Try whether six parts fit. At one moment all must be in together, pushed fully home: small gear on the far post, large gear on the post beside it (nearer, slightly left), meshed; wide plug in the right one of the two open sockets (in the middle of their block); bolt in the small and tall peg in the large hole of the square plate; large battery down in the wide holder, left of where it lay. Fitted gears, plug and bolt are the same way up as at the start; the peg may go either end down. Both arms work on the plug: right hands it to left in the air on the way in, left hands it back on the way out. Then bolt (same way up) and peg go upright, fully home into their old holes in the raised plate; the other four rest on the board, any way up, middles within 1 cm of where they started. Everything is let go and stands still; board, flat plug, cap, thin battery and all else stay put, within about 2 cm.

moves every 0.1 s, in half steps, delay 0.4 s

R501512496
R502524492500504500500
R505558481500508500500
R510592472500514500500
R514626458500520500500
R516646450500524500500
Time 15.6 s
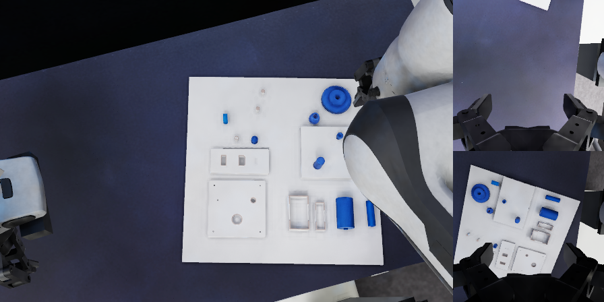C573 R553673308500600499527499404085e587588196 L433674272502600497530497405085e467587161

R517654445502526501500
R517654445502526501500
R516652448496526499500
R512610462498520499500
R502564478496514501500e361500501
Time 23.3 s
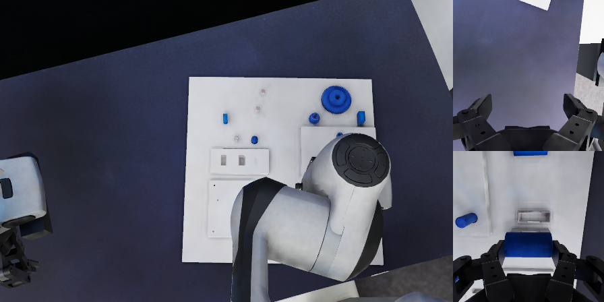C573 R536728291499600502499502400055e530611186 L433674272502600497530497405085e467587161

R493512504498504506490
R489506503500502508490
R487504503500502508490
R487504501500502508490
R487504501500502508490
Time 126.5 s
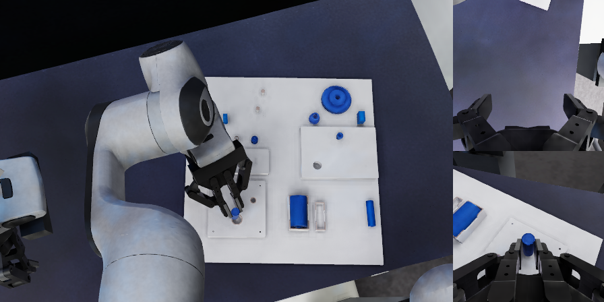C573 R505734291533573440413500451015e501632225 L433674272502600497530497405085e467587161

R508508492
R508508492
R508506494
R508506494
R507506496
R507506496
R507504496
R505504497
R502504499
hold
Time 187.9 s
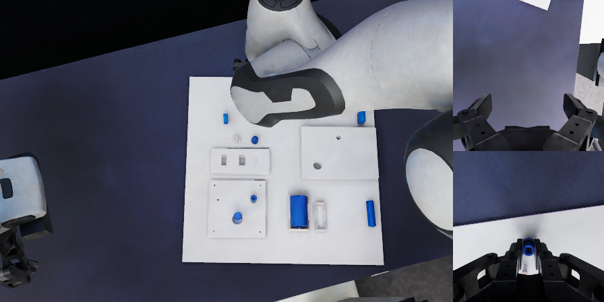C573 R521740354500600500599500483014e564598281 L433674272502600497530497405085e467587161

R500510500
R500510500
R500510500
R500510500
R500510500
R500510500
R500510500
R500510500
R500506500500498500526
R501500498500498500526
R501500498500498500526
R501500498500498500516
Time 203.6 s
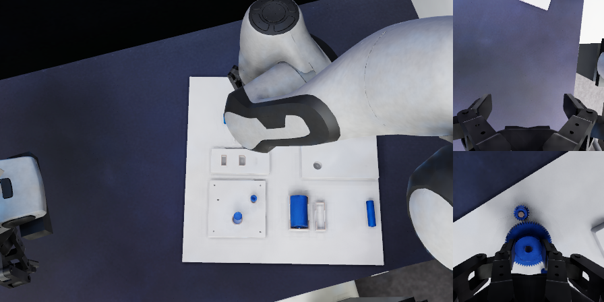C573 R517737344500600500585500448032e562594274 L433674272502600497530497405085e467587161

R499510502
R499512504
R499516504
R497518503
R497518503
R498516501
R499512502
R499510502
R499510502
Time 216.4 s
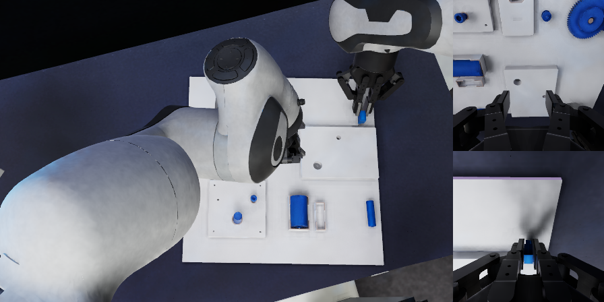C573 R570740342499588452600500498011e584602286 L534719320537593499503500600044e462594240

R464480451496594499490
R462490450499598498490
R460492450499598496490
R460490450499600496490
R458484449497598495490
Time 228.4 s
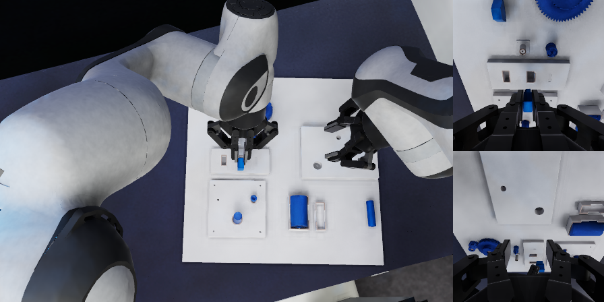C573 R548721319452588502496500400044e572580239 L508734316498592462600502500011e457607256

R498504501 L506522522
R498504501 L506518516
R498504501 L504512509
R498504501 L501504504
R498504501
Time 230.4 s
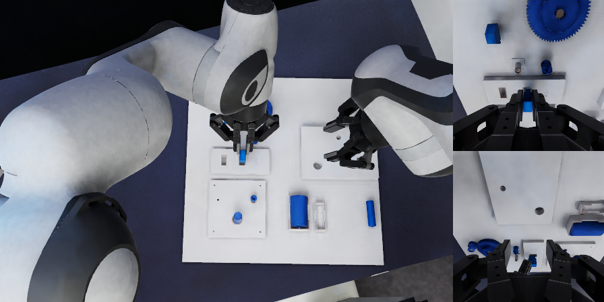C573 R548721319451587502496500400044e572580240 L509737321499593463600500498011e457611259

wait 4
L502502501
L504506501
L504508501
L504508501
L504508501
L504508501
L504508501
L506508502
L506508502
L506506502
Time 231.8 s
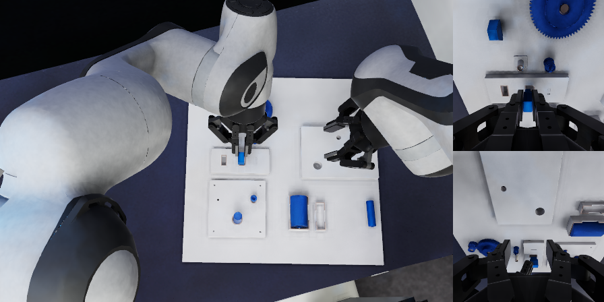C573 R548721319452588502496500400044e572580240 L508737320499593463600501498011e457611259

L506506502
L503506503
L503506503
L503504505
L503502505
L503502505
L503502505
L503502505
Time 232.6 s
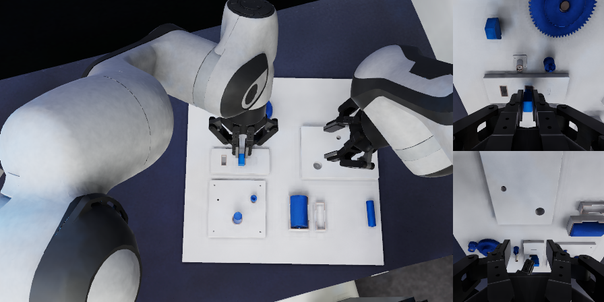C573 R548721319452588502496500400044e572580240 L508738319498593463600501498011e457611259

L503502505
L503502505
L504504507
L506504508
L506506508
L506504508
L504502507
L506498510
L508496510
L507496512
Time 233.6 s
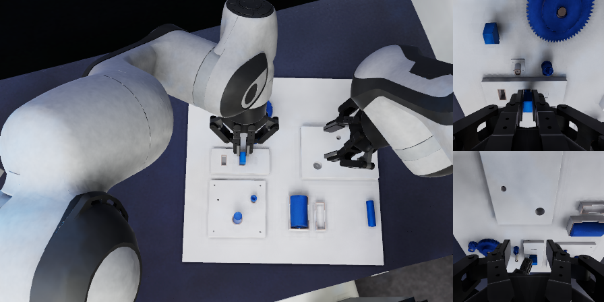C573 R548721319452588502496500400044e572580240 L509738321500593463600500498011e457611259

L502496499
L498498485
L498502485
L498504485
L497508489
L498510493
L498510493
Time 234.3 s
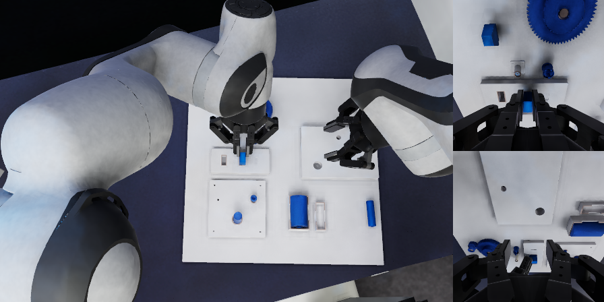C573 R548721319452588502496500400044e572580240 L509739321500593463600500499011e457612260

L498510493
L498510493
L498510493
L498510493
L498510493
L498510493
L498510493
L499506496499502502520
L499500498499502502520
L499500498499502502520
L499498498499502502509
L499496498
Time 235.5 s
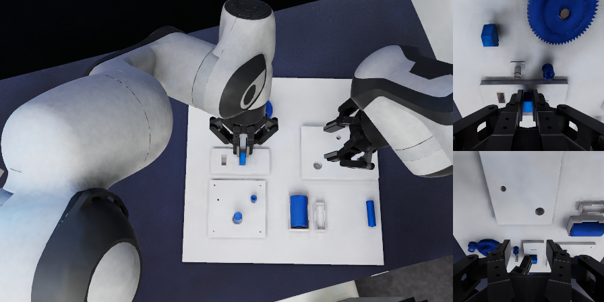C573 R548721319452587502496500400044e572580240 L509740321500593463600499499011e457612260

L499494498
L497494497
L497494497
L497494497
L497492497
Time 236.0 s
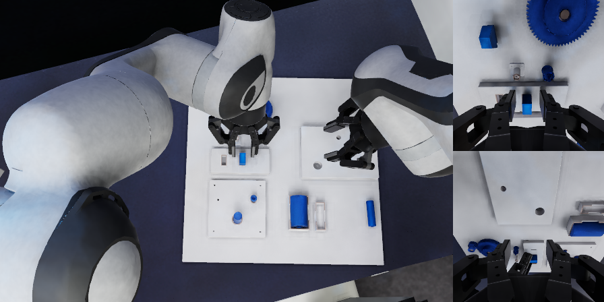C573 R548721319452587502496500400044e572580240 L509741321500593463600499499030e457613260

L497492497
L494492498
L493492496
L493494496
L495494496
L497494497
L496496499
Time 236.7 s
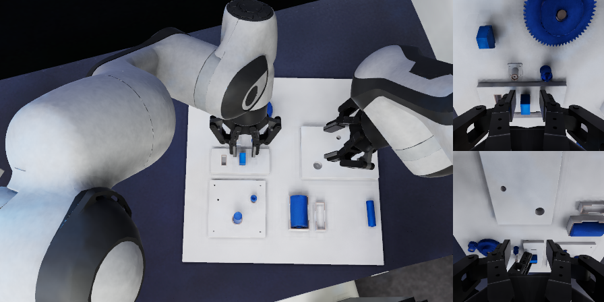C573 R548721319452587502496500400044e572580240 L509741321500593463600500499030e457613260

L498496499
hold
hold
hold
hold
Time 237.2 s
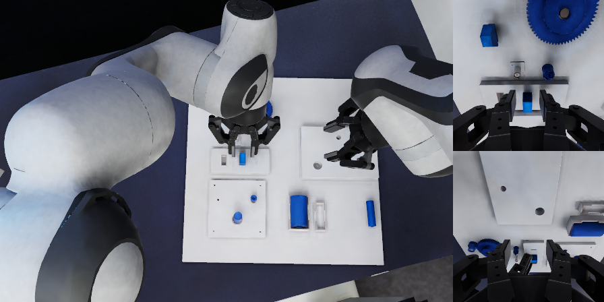C573 R548721319452587502496500400044e572580240 L509740320499593463600500498030e457613260

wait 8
L501502498500500500470
L501502498500500500470
L500500500500500500472
L500500500500500500487
L500500500500500500490
L500500500500500500490
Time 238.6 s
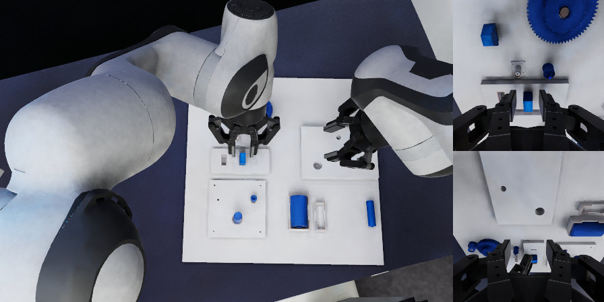C573 R548721319452587502496500400044e572580240 L509740320499593463600500498013e457612260

L500500500500500500490
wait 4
L500490500
L500480500
L500458500
L502438501
L513432499501476498490
L525434499501452498490
L535452495500426500490
L538472492500410500490
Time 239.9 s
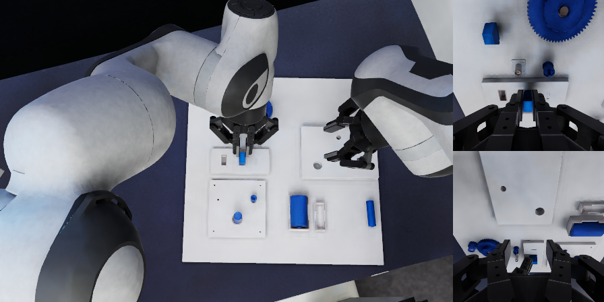C573 R548721319452587502496500400044e572580240 L509738320498593463600501498011e458611259

L541488493500400500490
L541496493500398500490
L539496492500396500490
L539492492500396500490
L539490492499396502490
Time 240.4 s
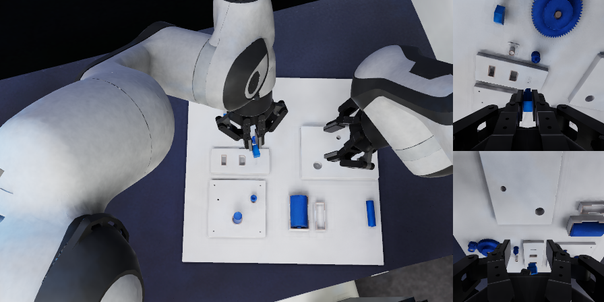C573 R548721319452587502496500400044e572580240 L515728321512593465595500532011e458605254

L539488492499396502490
L541486493499398502490
L543486493499398502490
L550488491499424502490
L558490491499448502490
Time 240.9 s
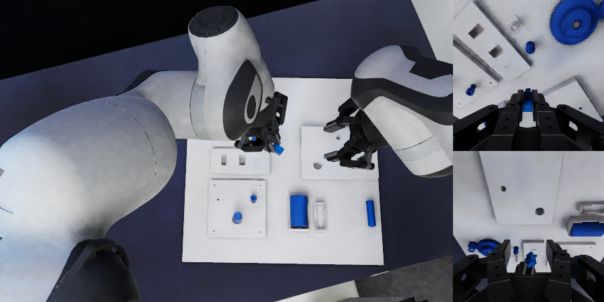C573 R548721319452587502496500400044e572580240 L523728321532592479555500583011e460600249

L554492494499470502490
L544494499500482500490
L526496505499488498490
L512496508499492498490
L506496510499492498490
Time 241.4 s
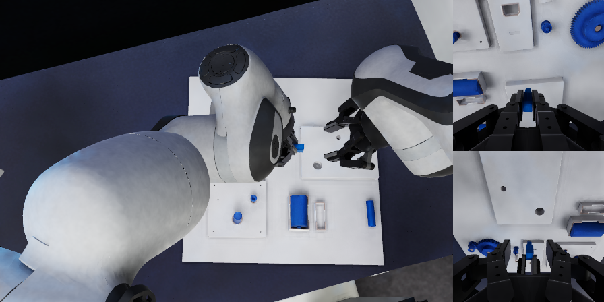C573 R548721319452587502496500400044e572580240 L532727319537593496510500599011e465596243

L506496510499492498490
L510496509499494498490
L511496507499494498490
L511496507501494498490
L511496507
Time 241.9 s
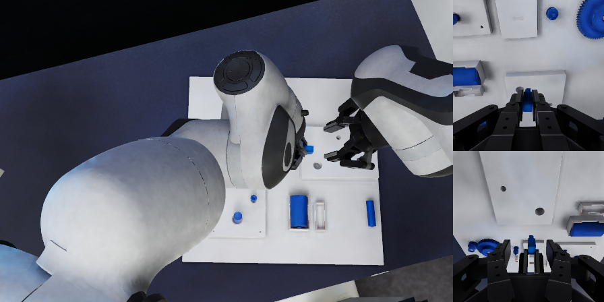C573 R548721319452587502496500400044e572580240 L536727318536593497507500600011e467596243

L509498505
L508500502
hold
hold
hold
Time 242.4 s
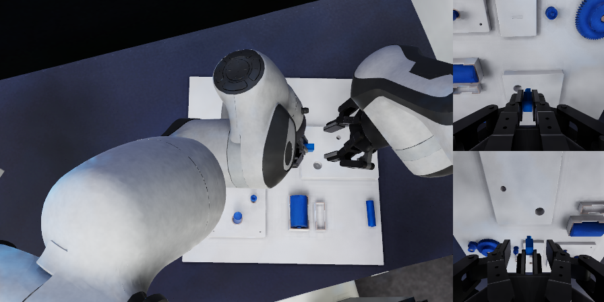C573 R548721319452587502496500400044e572580240 L536726319537593498504500600011e467596243

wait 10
R496508499
R490516499
R484530500501500502500
R478542498
R478544498
R477542500499500502500
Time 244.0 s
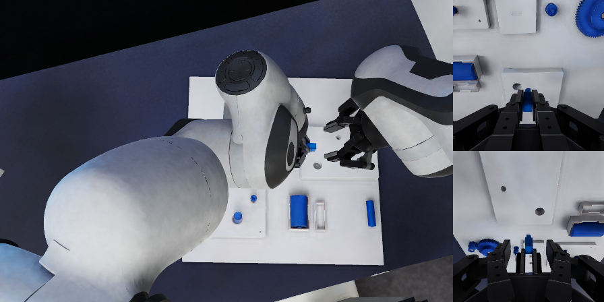C573 R548721319452587502496500400044e572580241 L537726319537593499503500600011e468596243

R482532504
R486520506
R490512508
R489508509
R489506511
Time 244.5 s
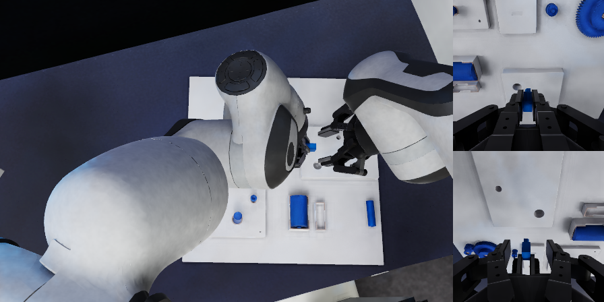C573 R546726318451587504495502400044e573581244 L537727319537593499503500600011e468596243

R489506511
R491506510
R494506509
R496506505
R499504504
hold
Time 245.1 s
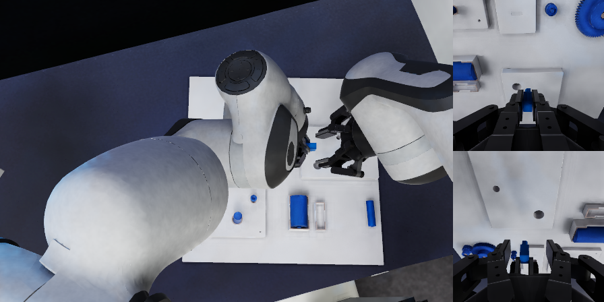C573 R545727318451587504496502400044e573581246 L537726320537593499503500600011e468596243

hold
R502496499
R502496499
R502496499
R502496499
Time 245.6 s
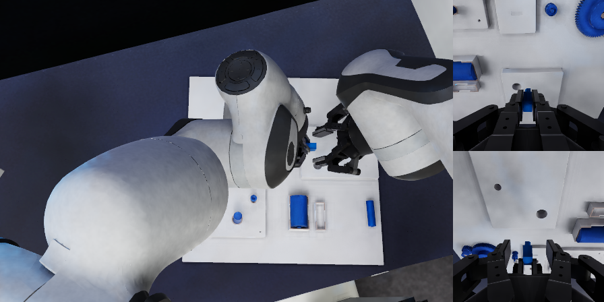C573 R544728319450587504496502400044e573582249 L537726320537593499503500600011e468596243

R502496499
R501496498
R501496498
R501496498
R501496498
R501496498
R501496498
R501496498
R501496498
R501496498500500500460
R501496498500500500460
R501496498500500500460
R501498498500500500472
R499498496498500499487
R499498496498500499489
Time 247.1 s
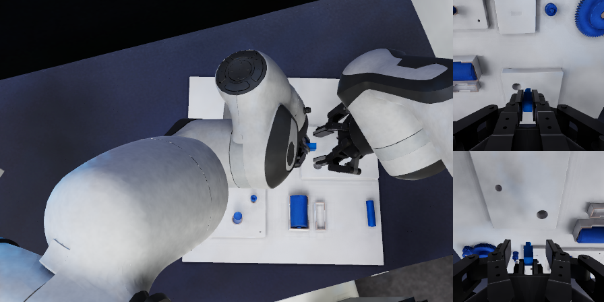C573 R545728319450587504495502400036e573582249 L537726320537593499504500600011e468596243

R499498496498500499489
R499498496498500499489
hold
hold
hold
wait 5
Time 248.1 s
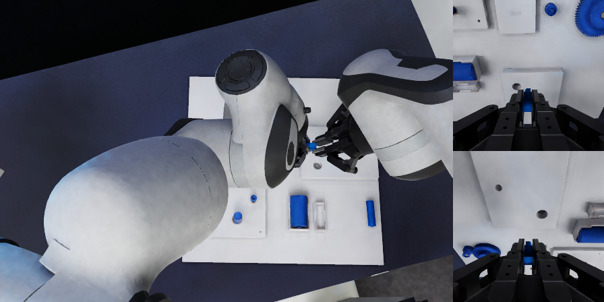C573 R545728319450587504495502400011e573581249 L537726319537593499504500600011e468596243

L498500501500500500534
L498500501500500500534
L498500501500500500534
L498500501500500500522
R505506504 L498500501500500500509
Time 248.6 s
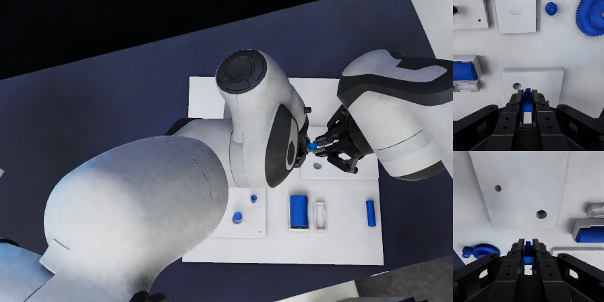C573 R545728319451587503495501400011e573581248 L537726319537593498504500600011e468596243

R508508502
R506510502
R507510504
R507508506
R505508505
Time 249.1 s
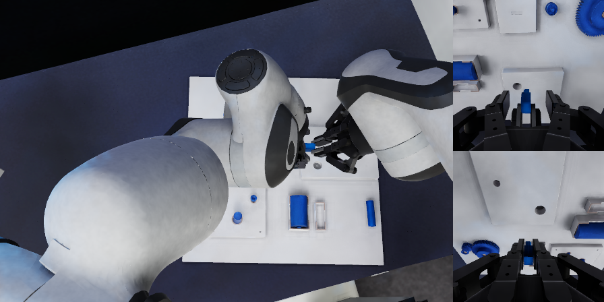C573 R544727318450586503496501400011e573581247 L537726319537593498504500600044e468596243

R505508505
R503508503
R509508511 L496492499
R518508519 L494484500
R532508536500486500490 L487468501
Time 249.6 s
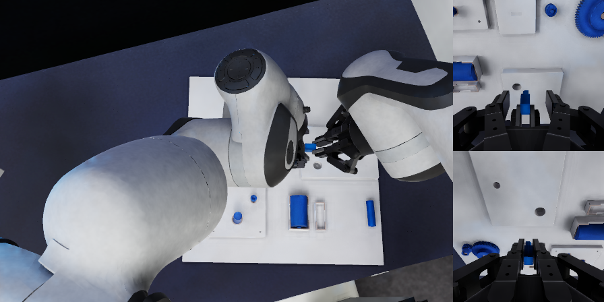C573 R544727318450587504495501400011e573581247 L537726320537593498504500600044e468596243

R542508553499474502490 L482454499
R539508561499450504490 L482452497
R535510561496432505490 L483452493
R532514558496420507490 L491462489
R528516557496414507490 L495472486
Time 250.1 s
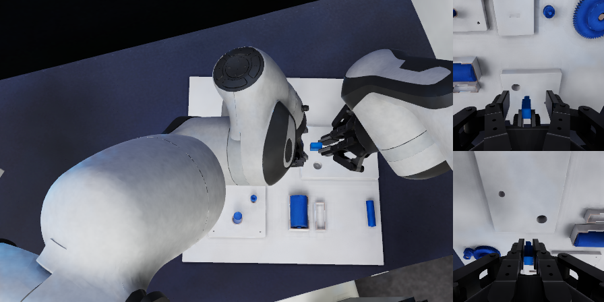C573 R548727320453588502500502400011e574581249 L536726320537593498504500600044e467596243

R526516557498410508490 L498480485
R524516556498408508490 L498484485
R525514554496408507490 L498486485
R526512555496408507490 L495488486
R526510555496408507490 L492492490
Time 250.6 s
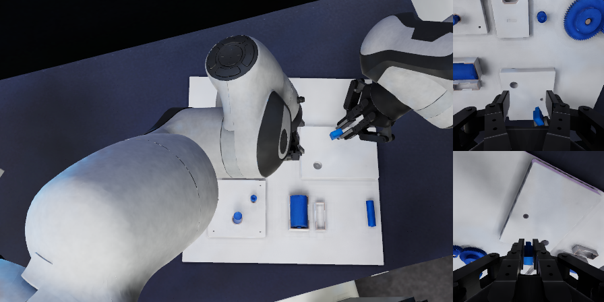C573 R559728329460589477549500413011e580586262 L534721322537593498504500600044e466594240

R526508555495408505490 L494496492
R521510551495408505490 L497500497
R516510548495408503490
R508526539495432505490 L501504502
R502540532495456505490 L503502503
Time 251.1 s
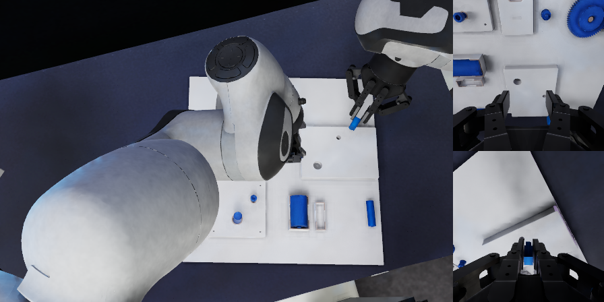C573 R566730336478589459587499451011e583592274 L534719320537593498504500600044e466593238

R497548518495476505490 L503502505
R498548508496488505490 L503502503
R496540505499494504490 L503502503
R494532507499494504490 L503502505
R492516508 L503502505
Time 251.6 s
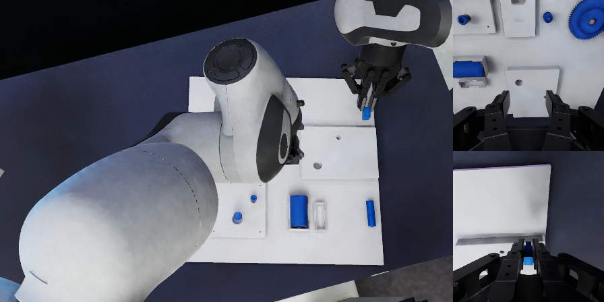C573 R571734342499588453600498493011e583599283 L533719319537593498504500600044e466592238

R491506510 L503502505
R490500514 L503502505
R490498514 L503502505
R490498514 L503502505
R491500510 L503502505
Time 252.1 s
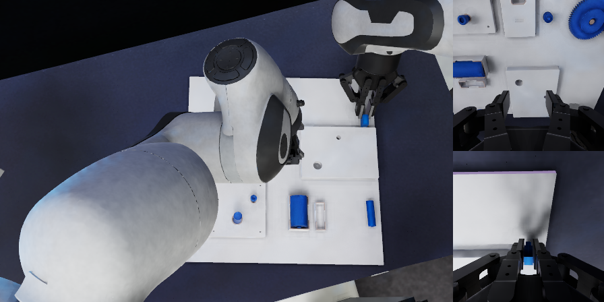C573 R571741341499587451600499496011e584602287 L533719319537593498504500600044e466592238

R494502507 L503502505
R498502501 L503502505
L503502503
L503504503
L503504503
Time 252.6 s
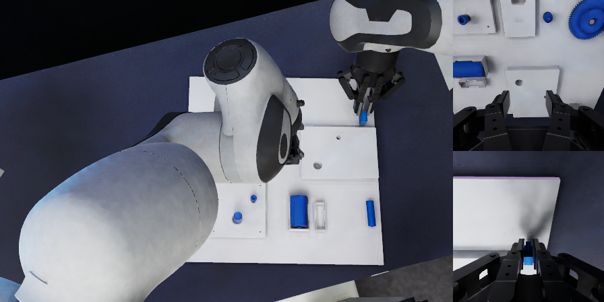C573 R570741343499588452600500498011e583603287 L533719319537593498504500600044e466592238

R499498498 L501502502
R499498498
R499498498
R499498498
hold
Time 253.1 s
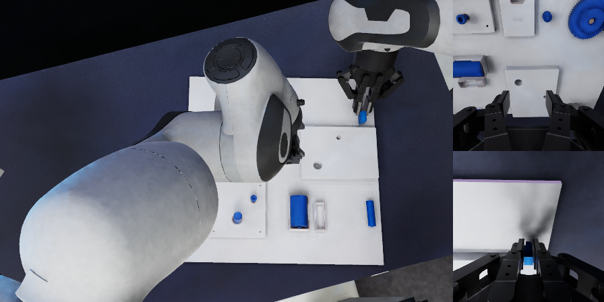C573 R570741343499587451600500498011e583603288 L534719320537593498504500600044e466592238

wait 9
R498502499 L491492495502506501500
R498504499 L482482491501514502500
R498504499 L456456478503532505500
R498504499 L431432465504550507500
R498502499500502500533 L404402451506566510500
R498500499500502500533 L387384442509576513500
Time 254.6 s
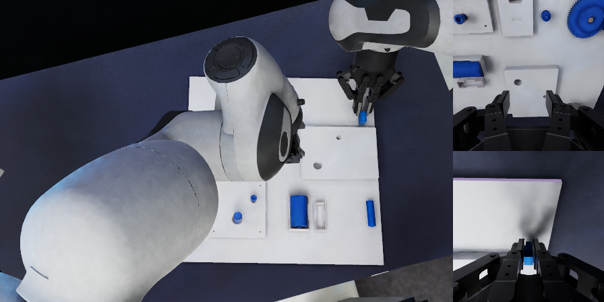C573 R570741342499587451600500498011e583603288 L534719320537593498506500600044e466592238

R500500500500500500533 L377376433510580515500
R500500500500500500523 L372380428512582518500
R500500500500500500510 L372388422511584520500
L370394421511584520500
R500490500 L368398422511584520500
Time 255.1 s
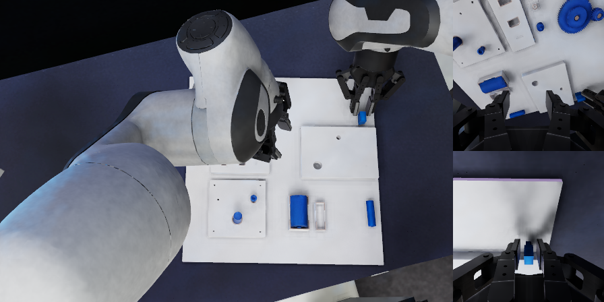C573 R570741342499587451600500498027e583603288 L522707316534593488541496591044e464587229

R500480500 L367400424511582520500
R496462501 L367400424511582520500
R490444499 L369402425511580520500
R448444500516514496514 L367432424513582514500
R407450499529526491514 L366462422514584510500
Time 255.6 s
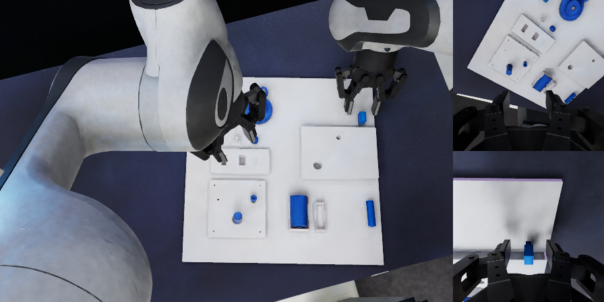C573 R570741342499587451600500498044e583603287 L503685306520596481584493554044e464581209

R374462492539536486513 L361492418513586506500
R356472481542540482500 L360512414512588503500
R352480474542542482500 L364518413513590499500
R355482475544544483500 L367518418515590498500
R363482479544544485500 L373516420517590498500
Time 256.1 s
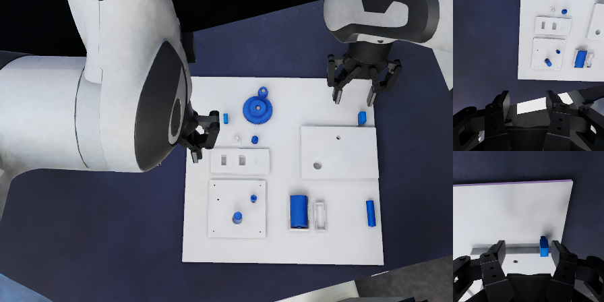C573 R562736346495590457599500490057e581600284 L481670297506598483600494499044e466580192

R370482483543542487500 L375516420517590498500
R392492485539536488500 L380514422517590498500
R414504489535530487500 L386514423517588498500
R456522492524520490500 L402514432515578498500
R488538497516510494500 L419514441513566499500
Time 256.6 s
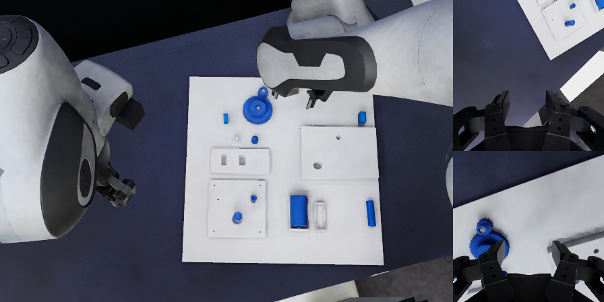C573 R531734345495598482593498463058e570594276 L457672286503599488581490442044e464581177

R510542503509504496500 L444512454510548501500
R515542506507502498500 L464510465508534502500
R511532505505502497500 L482508476507520504500
R503520503507500498500 L490508483505512505500
R498510501507500498500 L495508486502506507500
